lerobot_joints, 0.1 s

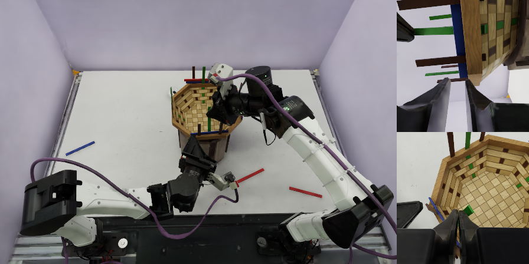R joints 29 78 84 -38 -29 -15, 292 -53 322, 41 79 -46, 88 -47 -1, 0. L joints -78 87 43 39 -58 91, 237 -8 253, 94 -34 -4, -1 10 -99, 17. Camera -169 -10 927, 55 -1 -84, -1 -100 1
{"right_j1.pos": 29.4, "right_j2.pos": 78.2, "right_j3.pos": 84.3, "right_j4.pos": -38.2, "right_j5.pos": -28.6, "right_j6.pos": -15.5, "right_grip.pos": 0, "left_j1.pos": -77.6, "left_j2.pos": 86.7, "left_j3.pos": 42.9, "left_j4.pos": 38.5, "left_j5.pos": -57.8, "left_j6.pos": 90.9, "left_grip.pos": 19}

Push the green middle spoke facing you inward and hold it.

{"right_j1.pos": 31.8, "right_j2.pos": 74.1, "right_j3.pos": 83.6, "right_j4.pos": -42.7, "right_j5.pos": -26.3, "right_j6.pos": -14.2, "right_grip.pos": 0, "left_j1.pos": -78.7, "left_j2.pos": 78.0, "left_j3.pos": 40.3, "left_j4.pos": 21.2, "left_j5.pos": -58.6, "left_j6.pos": 78.1, "left_grip.pos": 18}
